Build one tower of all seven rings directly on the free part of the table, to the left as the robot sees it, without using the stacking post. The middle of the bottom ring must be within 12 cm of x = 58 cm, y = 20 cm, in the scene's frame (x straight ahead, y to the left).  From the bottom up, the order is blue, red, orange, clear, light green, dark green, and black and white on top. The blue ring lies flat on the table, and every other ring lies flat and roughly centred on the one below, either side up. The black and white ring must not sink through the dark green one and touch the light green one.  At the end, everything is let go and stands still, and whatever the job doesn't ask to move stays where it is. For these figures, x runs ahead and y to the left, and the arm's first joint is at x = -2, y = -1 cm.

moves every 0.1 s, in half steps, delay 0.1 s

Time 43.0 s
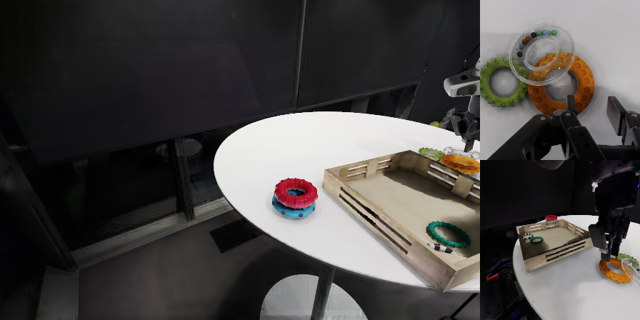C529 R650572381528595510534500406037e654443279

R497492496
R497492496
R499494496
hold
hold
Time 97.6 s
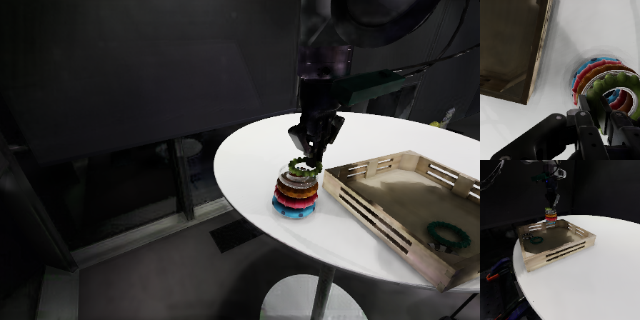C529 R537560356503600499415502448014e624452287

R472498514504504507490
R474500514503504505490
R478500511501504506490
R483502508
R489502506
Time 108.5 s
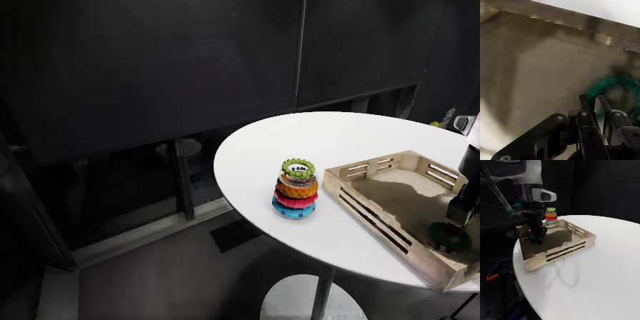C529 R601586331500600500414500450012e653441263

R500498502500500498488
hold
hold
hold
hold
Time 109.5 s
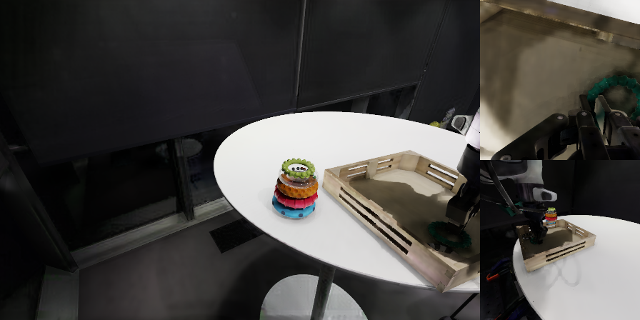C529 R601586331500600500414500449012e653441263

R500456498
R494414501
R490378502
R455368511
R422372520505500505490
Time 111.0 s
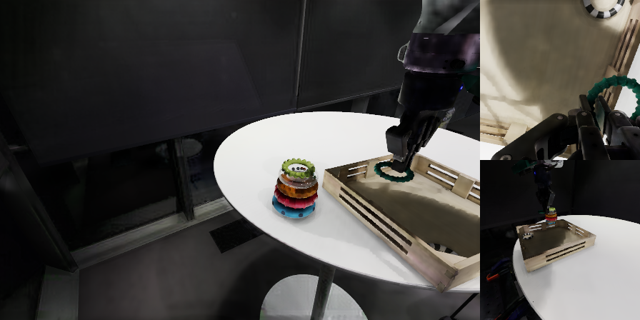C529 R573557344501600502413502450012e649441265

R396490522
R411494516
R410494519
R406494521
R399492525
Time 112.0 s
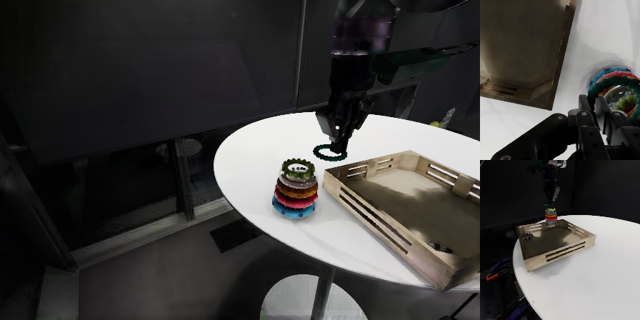C529 R546551354500600501413501450012e634446280

R434504508
R446516503
R453524500
R457528499
R460528496
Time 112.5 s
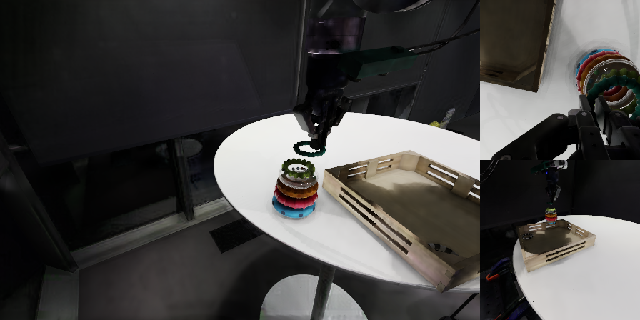C529 R538551358501600501413501451012e628450285

R464524493
R469520490
R473520489
R477522486
R479526486
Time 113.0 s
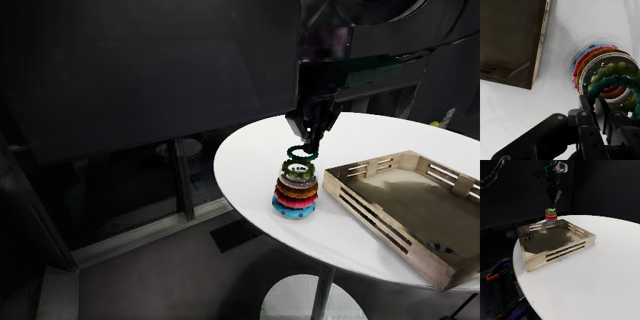C529 R535554359501600501413501451012e625452287

R479522486
R479518488
R479514488
R477512488
R477510488
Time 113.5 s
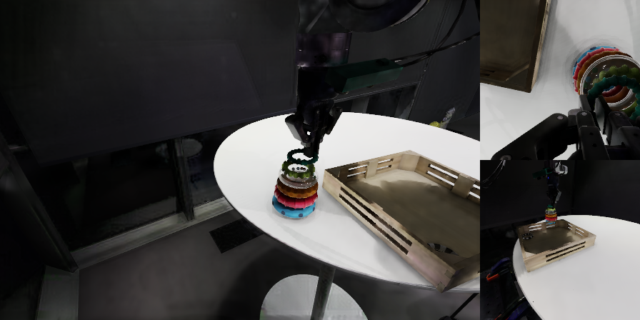C529 R535556359502600500413502451012e624452288

R477510488
R480510490
R486508493
R493506497
hold
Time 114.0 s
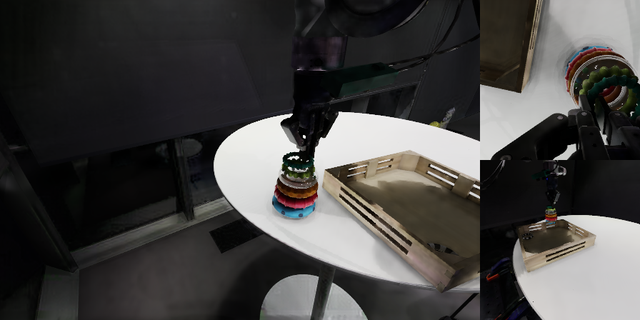C529 R533557357501600500414501450012e624453288

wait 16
R502502500
R500508500
R500508500
R500508500
R500508500500500500514
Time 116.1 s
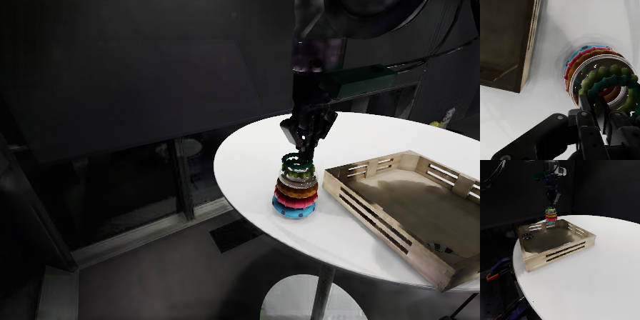C529 R532557357500600500413500450012e623453288

R500508500500500500513
R500508500500500500513
R500506500500500500505
R500504500
hold
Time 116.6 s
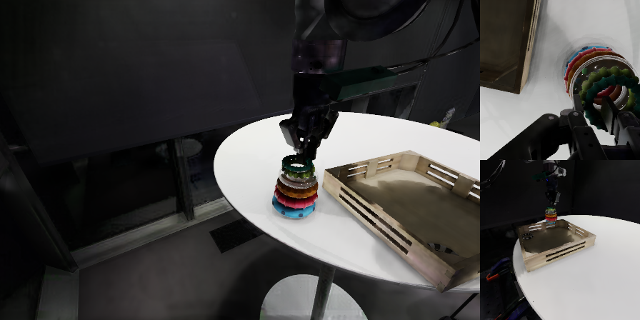C529 R533558357500600500413500450025e624453288

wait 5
R500478500
R500456500
R521438483
R548426466
R575446446
R592474434
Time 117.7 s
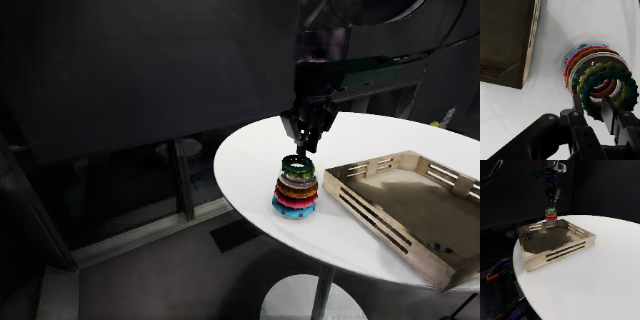C529 R533553357499600501413500451025e626451286

R603500427
R586508441
R582512444
R582514444
R587516439
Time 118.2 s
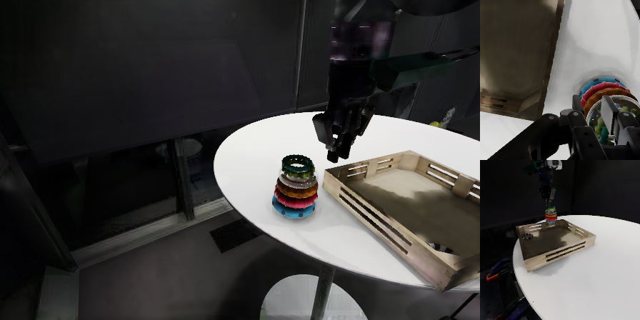C529 R546553347501600499413501452025e634445277

R573508450
R577506449
R579506447
R586510441
R572506452
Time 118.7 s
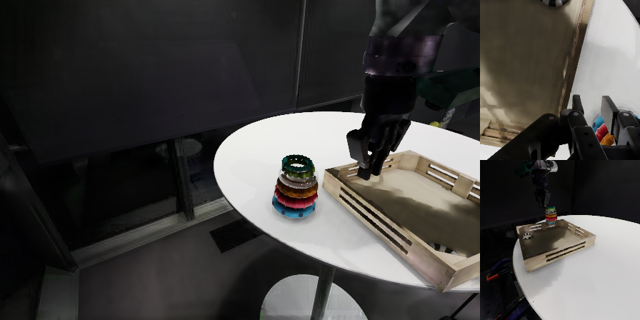C529 R558558338501600499413501452025e642442270

R575506450503496504500
R577508449503496504500
R584510444503496504500
R570506455502496502500
R570506455503496504500
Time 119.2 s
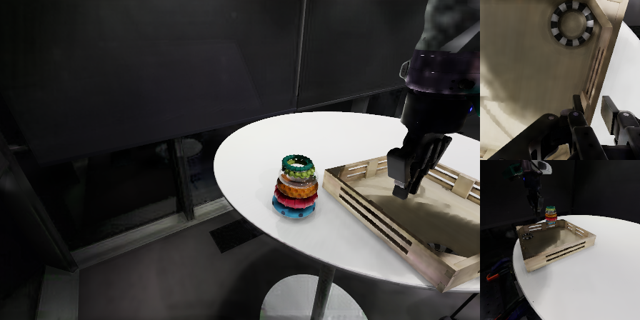C529 R571562330501600499412500452025e650441261

R566506456505494503500
R565508458505494503500
R559506461505496503500
R549502469
R538504476
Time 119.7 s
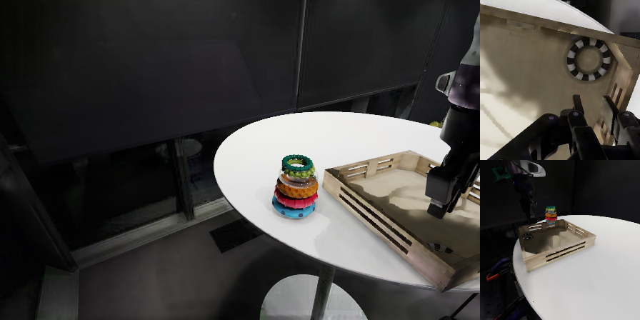C529 R581566322501600499413501451025e657441254

R529504482
R522506487
R518506490
R515504493
R515502493
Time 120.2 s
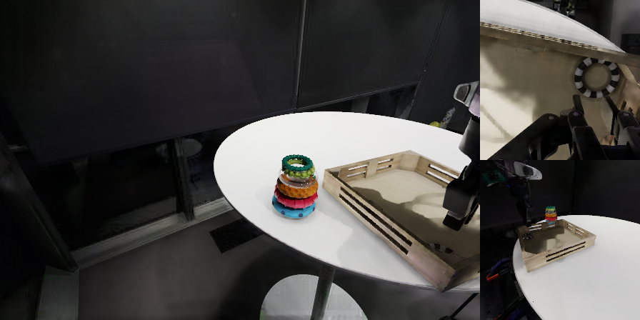C529 R585569319501600500412501452025e660441251

R515502493
R513500493
R509494496
R506490499
R504488499
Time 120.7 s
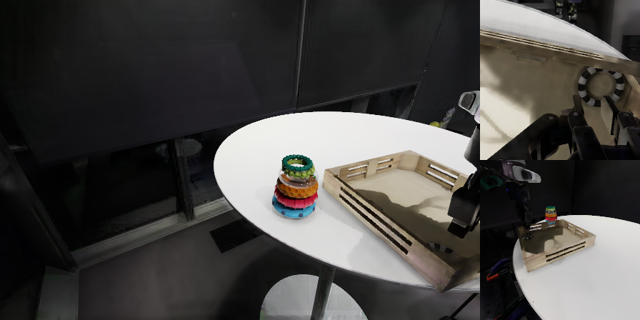C529 R587572318501600500412501452025e660441251

R502486502
R502488502
R502488502
R504492499
R504496499
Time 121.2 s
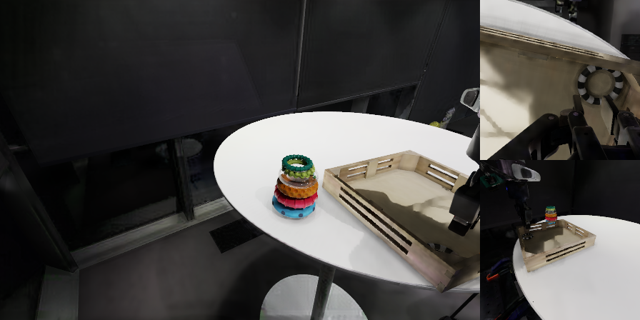C529 R587570318500600501413500450025e661441250

hold
hold
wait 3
R500520500
R500540500
R498556500
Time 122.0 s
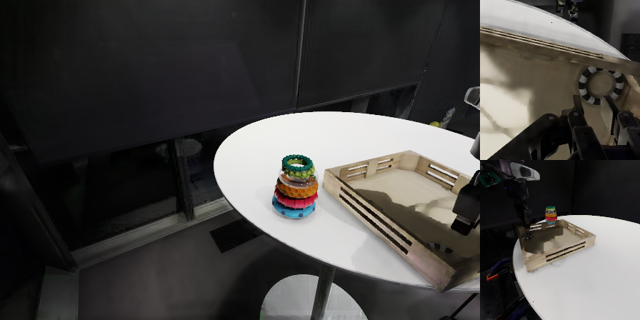C529 R588571318500600501413500450025e662441249

R496562503
R495560505
R493552506
R491538506
R491530506
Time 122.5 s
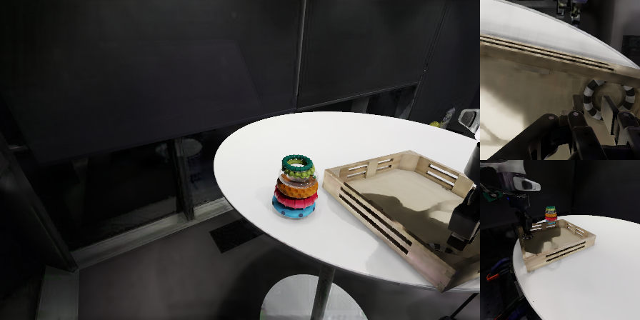C529 R589579317500600500413500450025e657441254

R491528506
R491526506
R493524504
R493526504
R493528504
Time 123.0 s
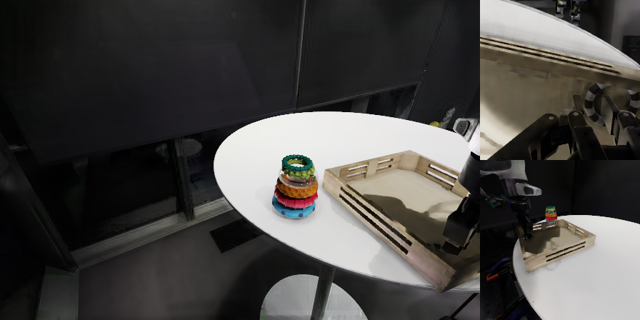C529 R588582318500600500413500451025e654441257

R493524504
R495520503
R495514503
R493510504
R493508504
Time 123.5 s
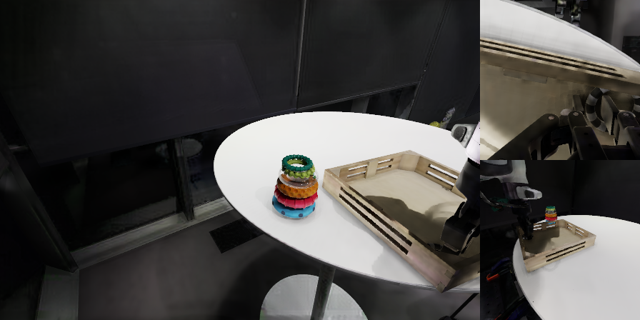C529 R588584318500600499413499451025e653441259

R493508504
R495508503
R496506503502498498475
R498504502500500498475
R496500503500500498478
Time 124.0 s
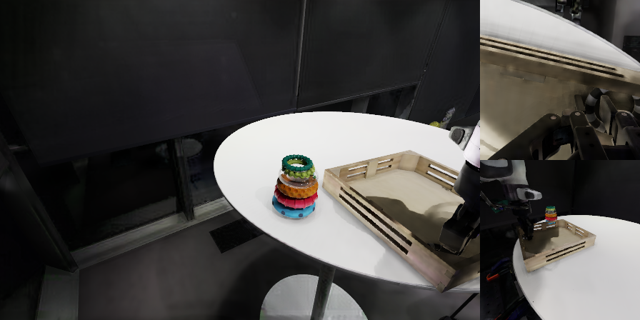C529 R588586318500600500414500449017e652441260

R496498503500502500487
R498498500500502500489
R498498500500502500489
R500498500500502500489
hold
hold
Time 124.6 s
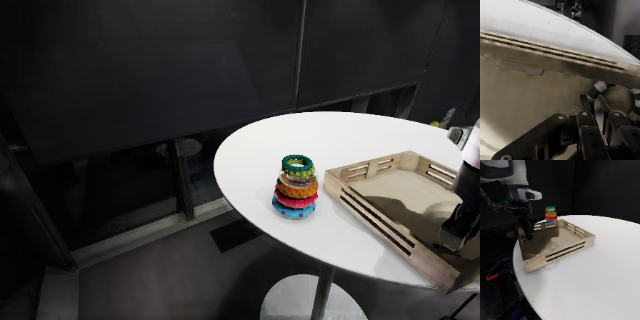C529 R588586318500600501414500450011e651441260

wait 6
R500478500
R500458500
R498418500
R496382501
R471368518
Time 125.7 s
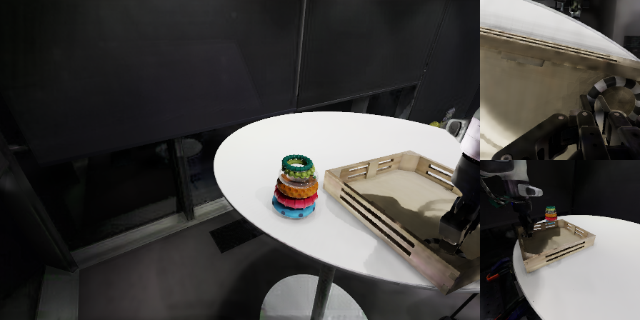C529 R587581319501600500413501450011e653441258

R448368533
R431402543
R424436546
R420466547
R439490533
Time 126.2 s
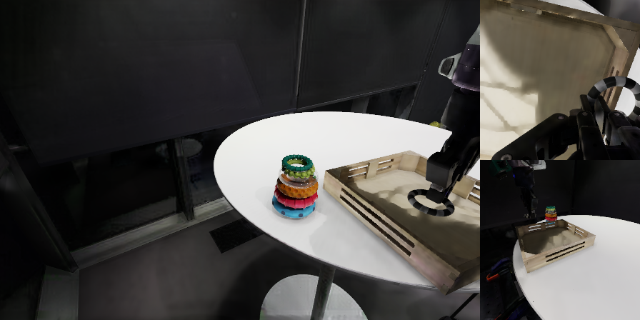C529 R578560326499600503413500450011e658441253

R436496538495498497490
R431494543495498497490
R422488549
R436490538
R435492540
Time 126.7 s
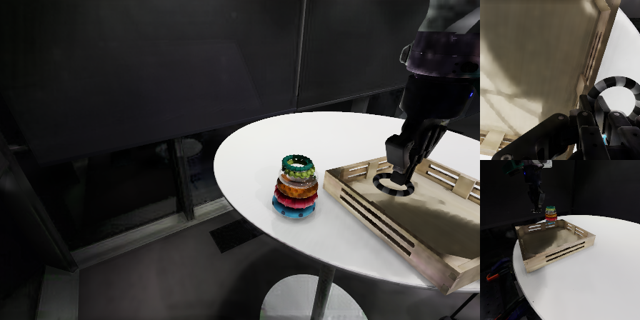C529 R566556334499600502414500450011e650441261

R431490543
R423486551
R439492539
R435492540
R431492543
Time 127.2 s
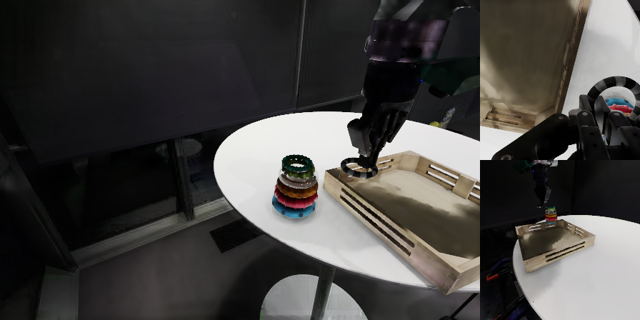C529 R555553342499600502414500450011e642442270

R420488549
R436492538
R433496541
R432498539
R432496539
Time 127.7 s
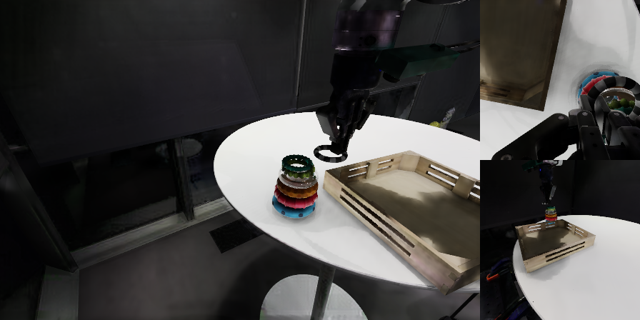C529 R544549350499600502413500450011e635445277

R436498534
R452502522
R461514516
R468524511
R471528508
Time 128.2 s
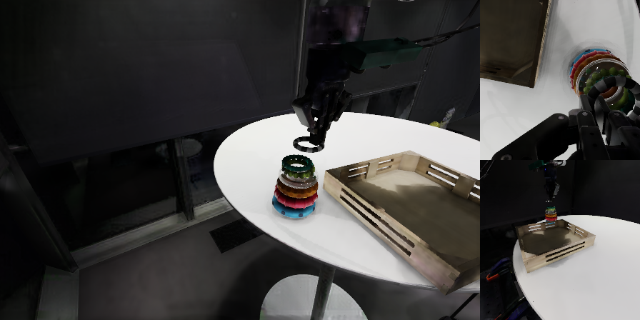C529 R536548356499600502413500450011e629449284

R475530505
R476526503
R482526500
R485528497
R489530496
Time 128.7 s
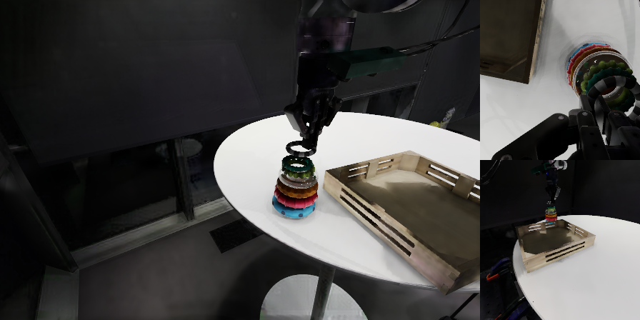C529 R534551358499600501413500450011e626451287

R489524496
R489518496
R487514497
R487512497
R487512497
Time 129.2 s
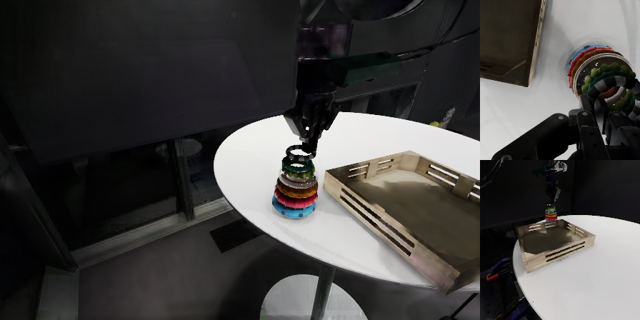C529 R534553358500600500413500450011e625452287

R487512497
R489512498
R492508502
R496504503
R501500504
R503498504
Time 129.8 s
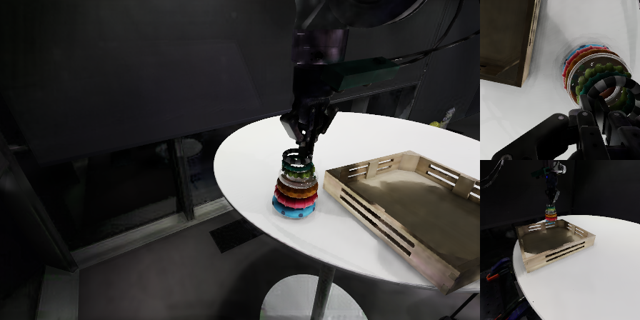C529 R532554357500600500414500449011e624452288

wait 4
R500502498
R500506498
R500508498
R500510500
R500510500
R500508500
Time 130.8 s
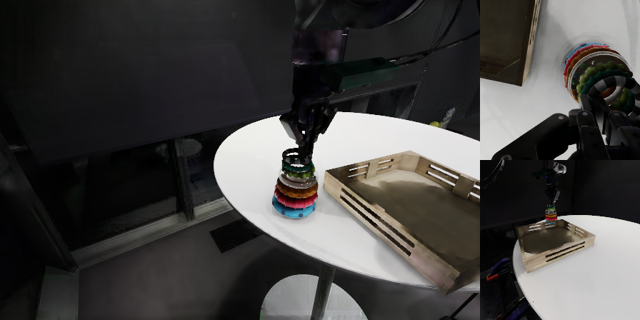C529 R532555358500600501414500450011e624452288

R502506500500500500514
R502506498500500500512
R502504498500500500512
R502504498
hold
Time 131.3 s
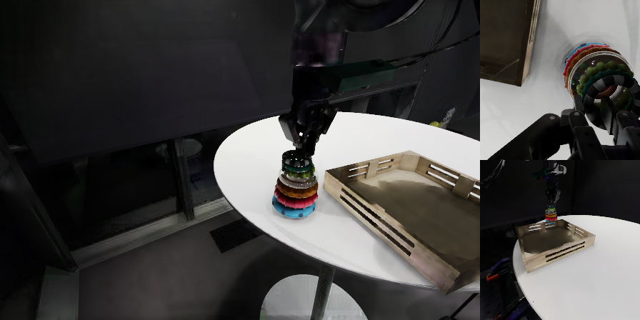C529 R532555358500600501414500450023e624452288

hold
hold
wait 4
R502480500
R502462500
R502428500
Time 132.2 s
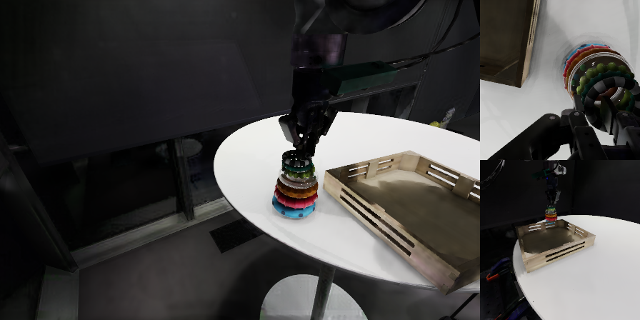C529 R532556357500600501414500449023e624452288

R502398500
R505390495
R505394493
R504428491
R504458491
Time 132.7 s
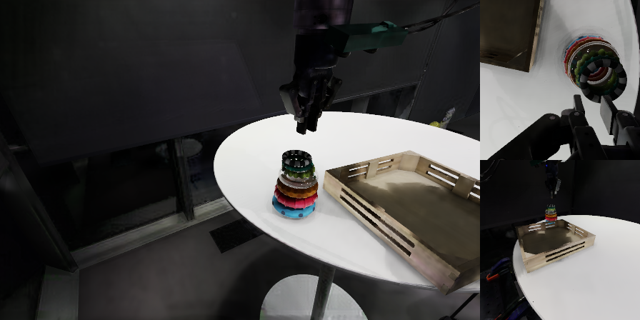C529 R532541359499600503414500450023e626450285

R502482491493500497500
R502494491493500497500
R500494492493500497500
R500494492
R497494495
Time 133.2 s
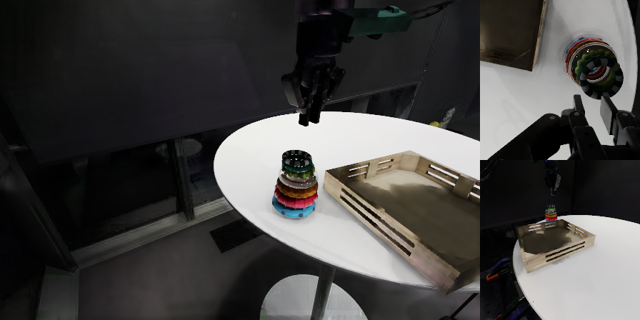C529 R532537358500600502413501450023e627450284

R495496497
R496500499
R496502501
R496504501
hold
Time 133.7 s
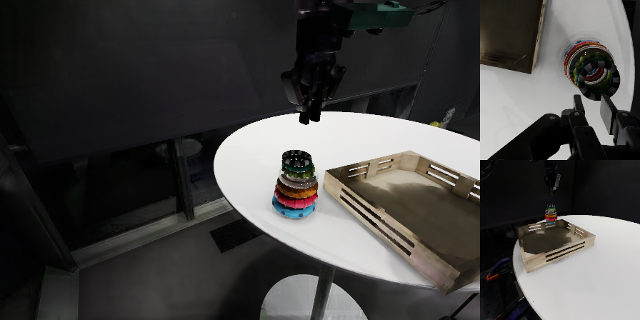C529 R532537357500600500413500450023e627450285

hold
hold
hold
hold
hold
hold
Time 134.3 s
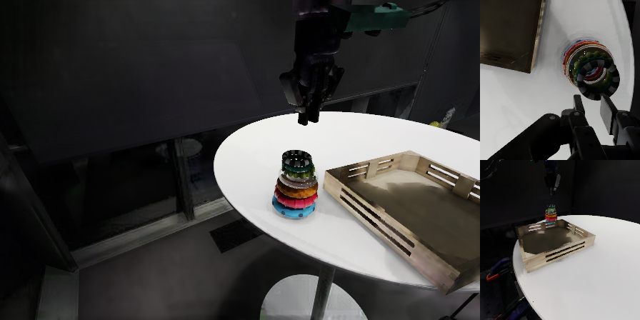C529 R532537358500600500413500450023e626450285

hold
hold
hold
hold
hold
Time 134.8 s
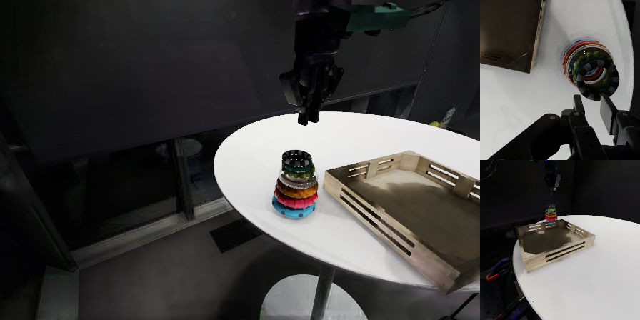C529 R532537357500600500414500450023e626450285

hold
hold
hold
